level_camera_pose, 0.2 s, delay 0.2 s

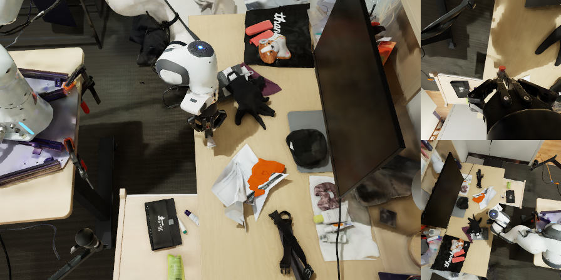R 7 1070 557, 7 97 -25, 97 -1 25, 15. Camera 1140, 1 90 44, 100 -1 0
R502768389507597475597499525015

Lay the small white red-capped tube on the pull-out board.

R481771360509597477593500536000
